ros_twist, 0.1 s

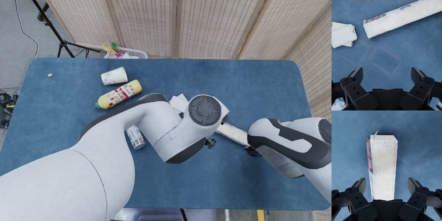R 465 -344 68, 16 22 -96, -92 40 -6, 75. L 448 -112 168, 14 -8 -99, -69 -72 -4, 85. Camera 242 -17 877, 37 3 -93, 8 -100 0

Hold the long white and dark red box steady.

right_twist: {linear: {x: -0.058, y: -0.111, z: 0.000}, angular: {x: 0.08, y: -0.07, z: 0.00}}
right_gripper: {position: 0.075}
left_twist: {linear: {x: 0.037, y: -0.113, z: -0.046}, angular: {x: -0.05, y: 0.00, z: 0.23}}
left_gripper: {position: 0.085}
